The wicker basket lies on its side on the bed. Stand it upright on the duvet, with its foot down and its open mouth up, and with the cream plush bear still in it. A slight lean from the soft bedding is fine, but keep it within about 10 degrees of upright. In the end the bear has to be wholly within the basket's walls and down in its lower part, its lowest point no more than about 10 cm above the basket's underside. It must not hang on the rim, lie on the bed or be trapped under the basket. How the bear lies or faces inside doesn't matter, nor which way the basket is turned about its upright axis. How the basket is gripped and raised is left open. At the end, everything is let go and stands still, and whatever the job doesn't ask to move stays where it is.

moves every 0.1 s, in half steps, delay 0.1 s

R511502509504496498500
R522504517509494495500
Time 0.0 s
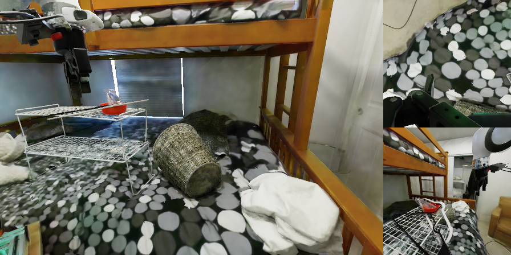C518 R426523378514597482432523569087e353467290

R545508531515486492500
R560512541521480490500
R575516547525476489500
R581518550528474487500
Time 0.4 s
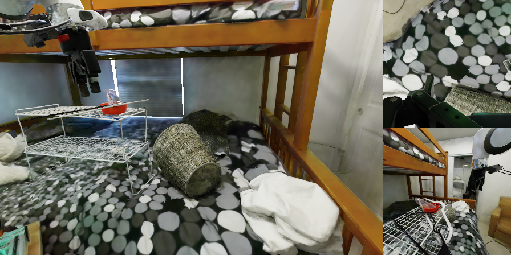C518 R432523384519598492429520567087e354467290

R566516540522478488500
R564516540520478488500
R560514539520478486500
R558514539520478486500
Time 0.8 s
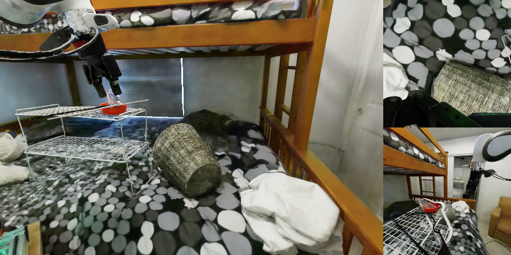C518 R442525391525597506423516562087e356466290

R539512525513484491500
R534510520511486493500
R530508520511486493500
R530506520511486493500
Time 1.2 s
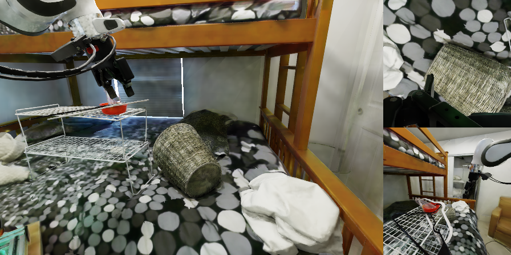C518 R449526396528595515420514558087e358466290

R526508515509488493500
R523508513507490495500
R515506510504492497500
R513504510504492497500
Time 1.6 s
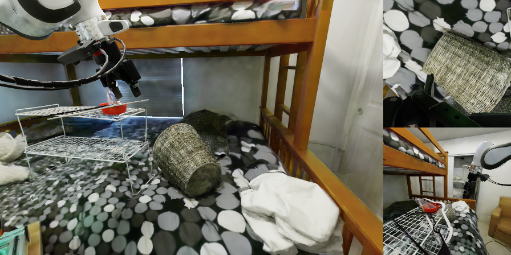C518 R452527398530593521418514555087e359465290

R515504510506492497500
R517506510507492495500
R517506510506492497500
R511506505504492498500
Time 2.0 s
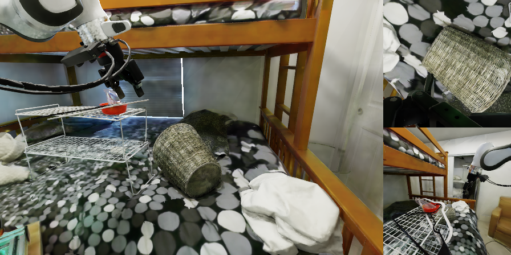C518 R454527400531592524417514554087e360465290

R506504503502494498500
R502504502
hold
hold
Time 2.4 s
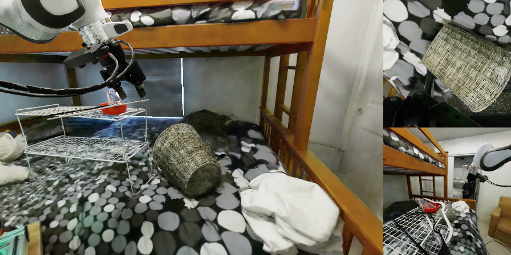C518 R455527400531592525417514553087e361464290

hold
hold
hold
hold
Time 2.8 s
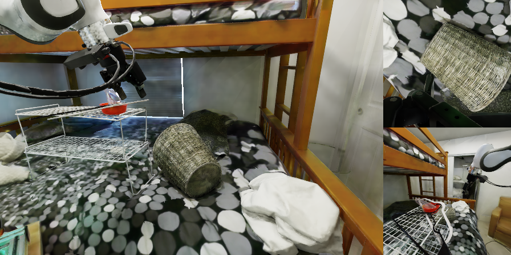C518 R455528400531592525416514552087e361464290

hold
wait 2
R513504510
R526510519498496498500
R544520539496494498500
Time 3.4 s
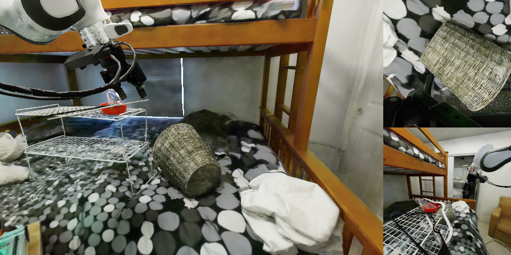C518 R456528401531591526416514552087e362464290

R560530555494492497500
R556528555494494499500
R561528564492494499500
R566526572492494499500
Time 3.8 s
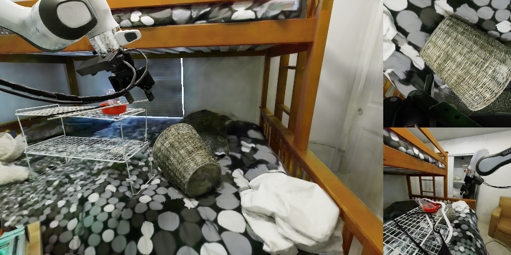C518 R461532406532591526414516548087e367462295

R571526579492494499500
R557520563494496499500
R556524567494496499500
R558526571492494497500
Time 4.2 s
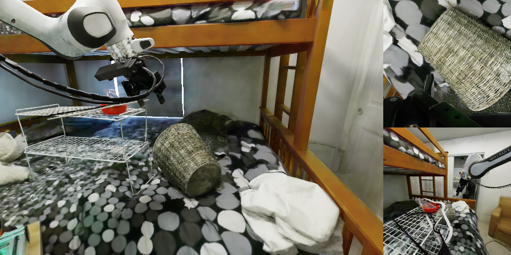C518 R468536414532591526412518545087e376459305

R563528582492494497500
R552522567494496499500
R552526573494496499500
R555530577494496499500
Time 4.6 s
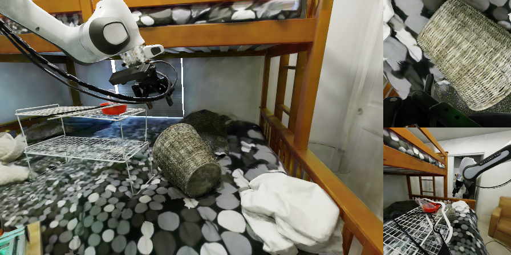C518 R473540423532591524411520541087e383458313

R556534585492494497500
R548528570494496499500
R545530576496498500500
R547532582496498500500
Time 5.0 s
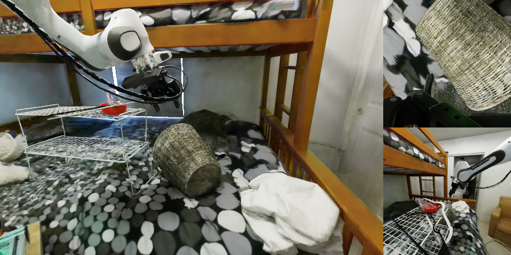C518 R478545432533592523410523536087e391459322

R548536590496498498500
R539528575
R535532581498500500500
R532534586496500500500
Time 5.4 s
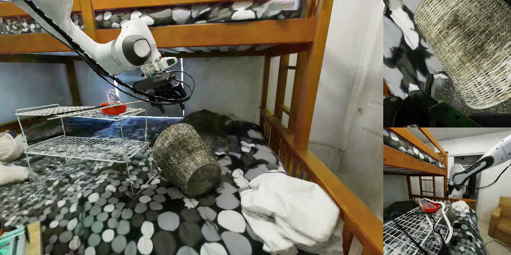C518 R483549441533592522409526532087e399462330

R531536596496500500500
R528540604496500500500
R523544608496500502500
R522544603494500501500
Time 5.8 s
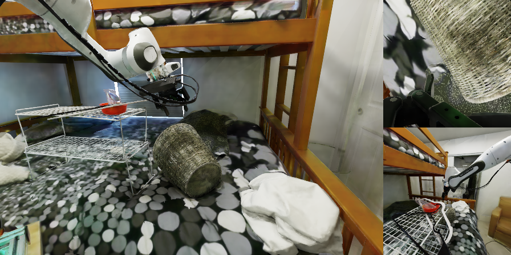C518 R485554453535591523408528528087e406466339

R518544603494502501500
R516542601494502501500
R513540596494502501500
R514530570494504501500
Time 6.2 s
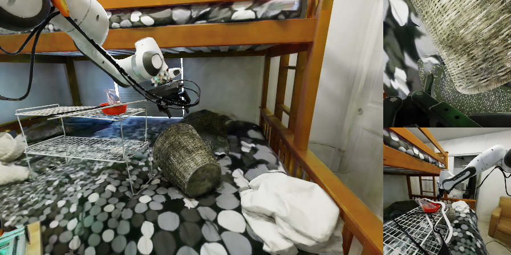C518 R486559467535591522407530524087e412473348

R513526560496506502500
R514520550496506502500
R513518546496506502500
R511518542496506502500
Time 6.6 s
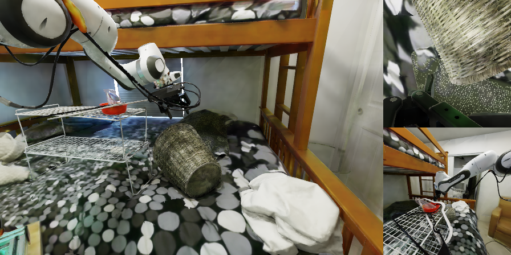C518 R486563475535591522407531521087e415478355

R510518535496508502500
R509516525496508502500
R510514521496508503500
R510514517496508503500
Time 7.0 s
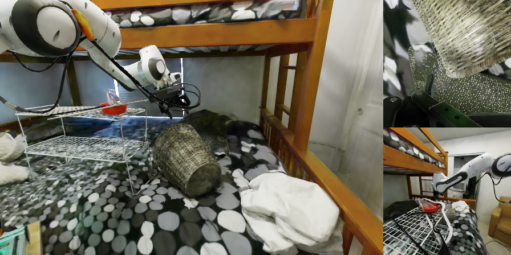C518 R486564480535591522407531520087e416482359

R510514519496508502500
R508516519496508502500
R508516519496508502500
R509514513498508502500
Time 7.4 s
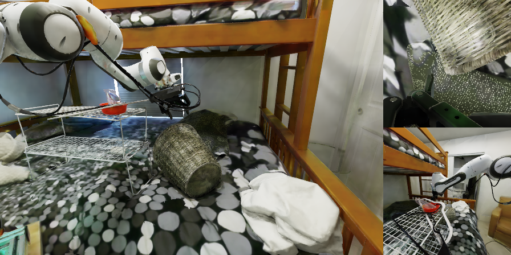C518 R485565483535591521407531520087e417484361

R511510507498508502500
R512508501498508502500
R512508499498508502500
R510508499498508502500
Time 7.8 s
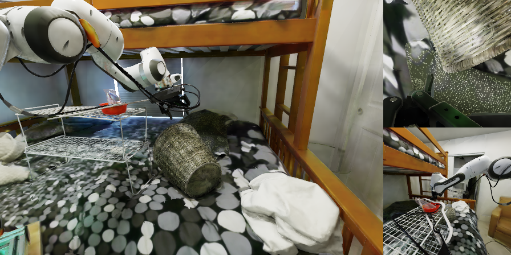C518 R485566484535591521407531519087e417485362

R510508499498508502500
R510508499498508502500
R506506501498506502500
R504502502
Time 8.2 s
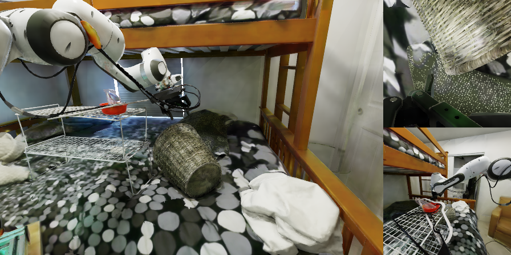C518 R486566484535591520407531522087e418486362

hold
hold
R494498501
R494500499
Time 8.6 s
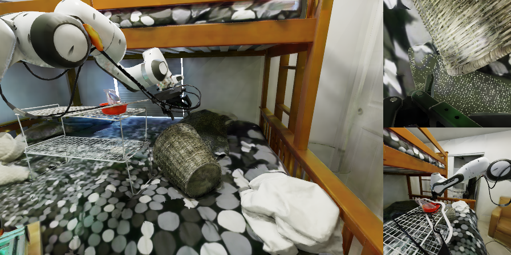C518 R487567484535592519408531523087e418487363

R496500498
hold
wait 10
R502516498
R504532502
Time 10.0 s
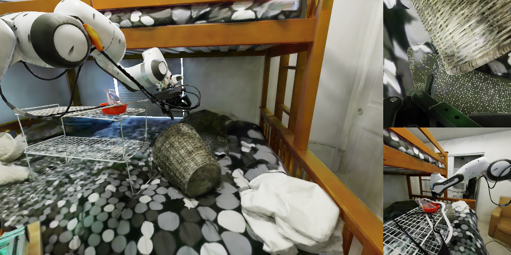C518 R487567484535592519408531523087e418487363

R509548505500500502500
R515558512
R520562517502504502500
R526560521504506500500
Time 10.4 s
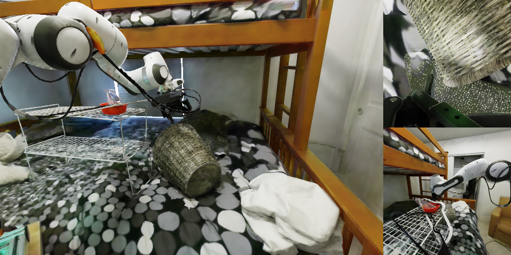C518 R487573483534593516407530522087e419489364

R530550520504506500500
R534540516506506501500
R535522508506508499500
R536508502508508497500
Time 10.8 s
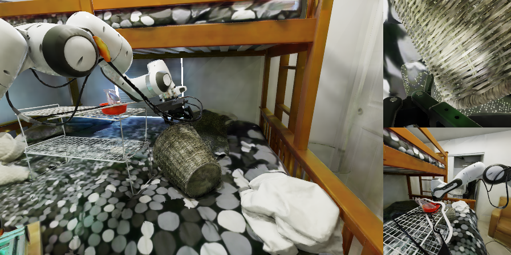C518 R489581481533593514408529525087e421492366

R533492496511510495500
R527480489511512493500
R525474475511516493500
R523466460511518493500
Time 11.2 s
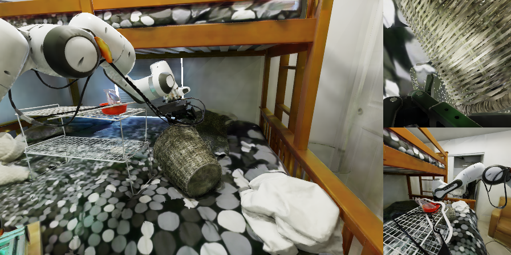C518 R494580480535593515409529531087e422492365

R527460443509524493500
R531456429509528495500
R532452417507532495490
R531452409505534495490
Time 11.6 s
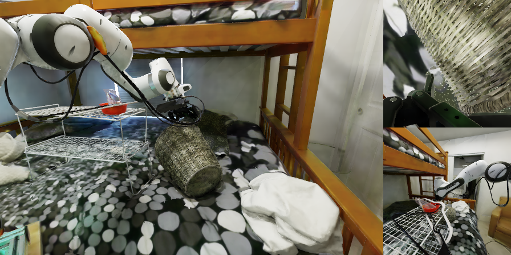C518 R497576475538591514414529543087e421488362

R530454401502536496480
R529460391498540496489
R518472414498530498490
R518474414494528497489
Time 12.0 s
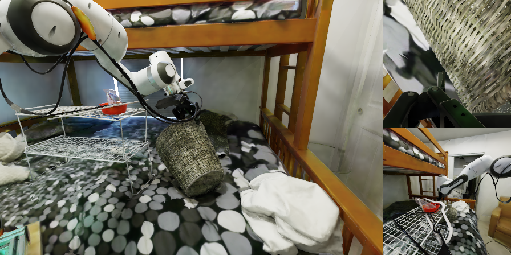C518 R502569463542590509424530558066e418481357

R518474414492530497490
R514480431492524499492
R519478426490526497490
R522476420488528497489
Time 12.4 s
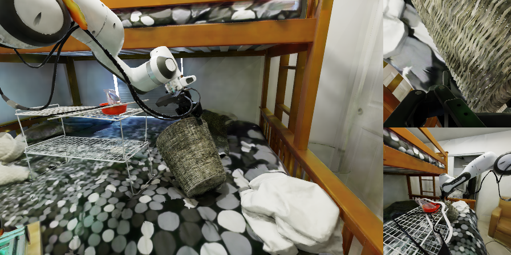C518 R505566453543590500433532566055e417478354

R518482436490522497490
R520482434488522497489
R519484438488522497489
R517486442488520497489
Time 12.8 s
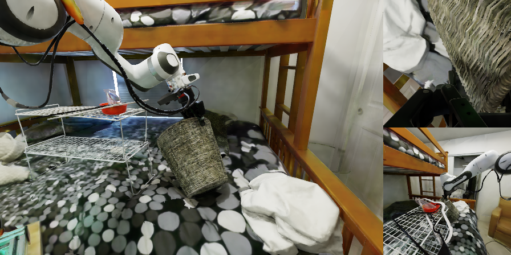C518 R509564443543590490441537572040e416477352

R518486450488518497489
R517486458488514497491
R514488467488512497493
R515486478490510497500
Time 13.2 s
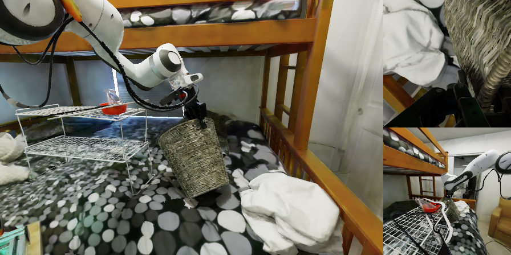C518 R511564434542588480448542575024e416476352

R512486485492510497500
R511488495494506497500
R512490499494506497496
R512490499494506497500
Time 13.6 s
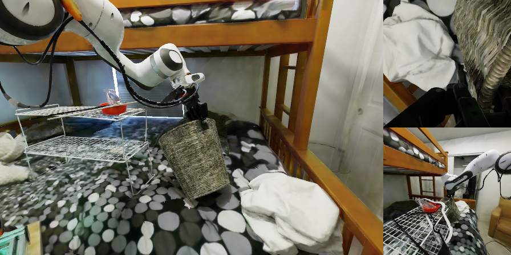C518 R512563429541588475451545575024e416476352

R514490498494506497500
R516492500494504497500
R515492506496504498480
R513494512496502498480
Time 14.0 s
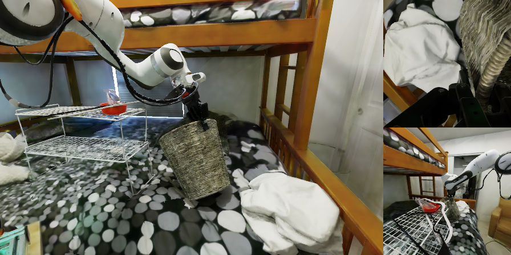C518 R513563427541587472453547575019e416477352

R512494516498500498482
R510494515498500498488
R512494514498500498488
R512494514498500498488
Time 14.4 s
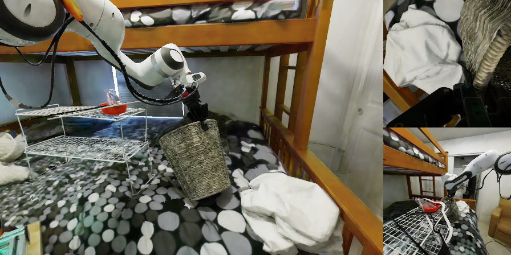C518 R513563427541587471453547575012e417477352

R512494514
R513494510
R511496507
R512496503
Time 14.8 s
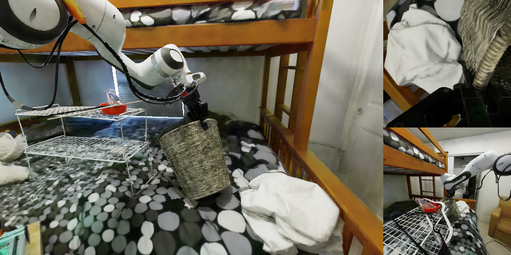C518 R513562428541586470454548575012e417478354

R508496501
R506498501
hold
hold
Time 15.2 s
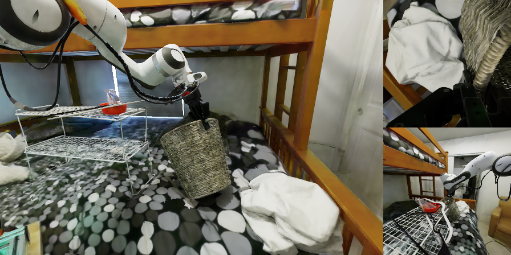C518 R515562428541586470454548575012e417479354

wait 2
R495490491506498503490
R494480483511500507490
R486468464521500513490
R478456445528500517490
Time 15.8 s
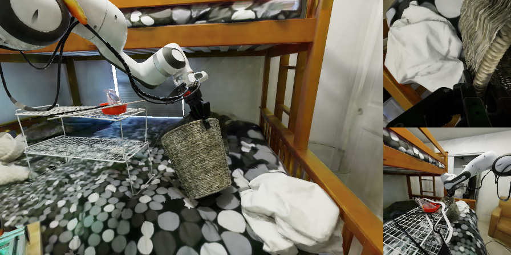C518 R515561428540587471454547576012e417478353

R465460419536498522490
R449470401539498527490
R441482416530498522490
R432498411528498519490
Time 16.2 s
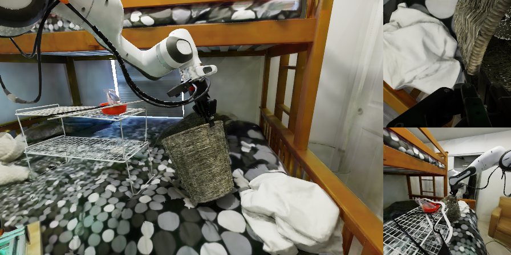C518 R518556420532593485451530582011e416472344

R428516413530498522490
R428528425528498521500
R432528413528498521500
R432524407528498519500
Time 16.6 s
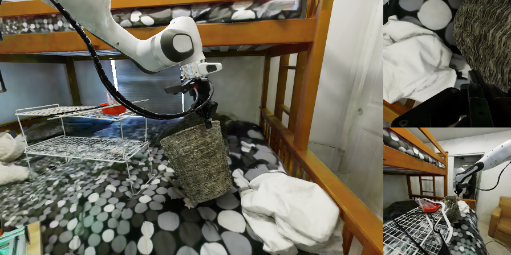C518 R515555409524597498449514585000e411466333

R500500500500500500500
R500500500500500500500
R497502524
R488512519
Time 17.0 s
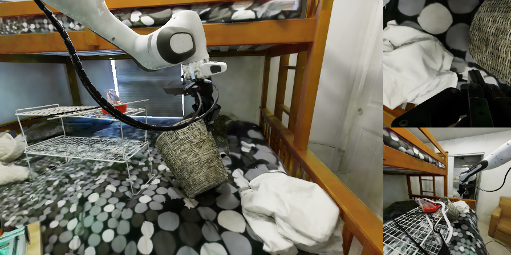C518 R515554402522597504448508585000e408463329

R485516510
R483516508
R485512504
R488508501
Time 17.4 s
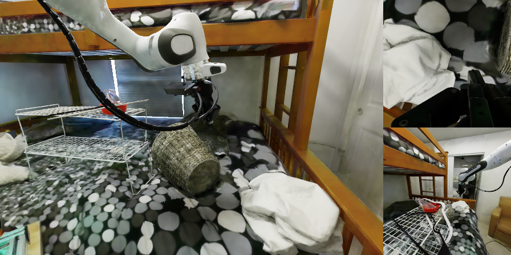C518 R515555404522597504448508585000e409464330

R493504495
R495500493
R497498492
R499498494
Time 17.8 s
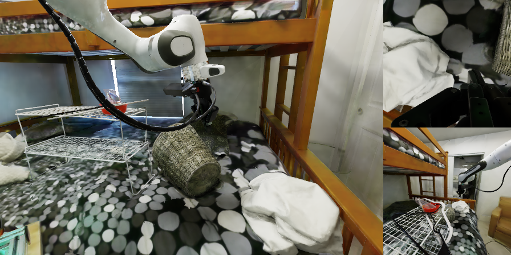C518 R514556405521598503448508585000e409464330

R498498496
R496498498
R496498500
R496498500
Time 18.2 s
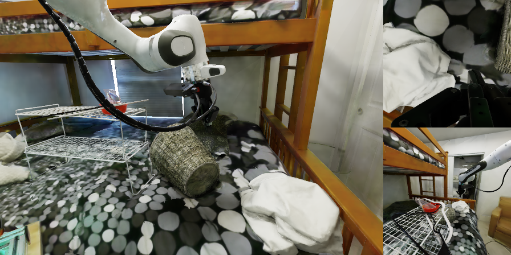C518 R514556404521598503449508585000e409464330

R496498500
R498498498
R498498498
R493500511500496498514
R487502527500492498511
R478506552498484496520
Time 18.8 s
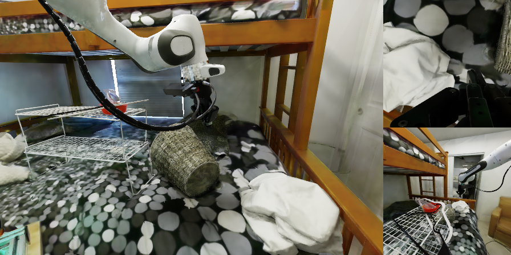C518 R514556405521598503448509585007e409464330

R471510573499478494510
R469514589499472492520
R472518599499470490511
R481522594501472490510
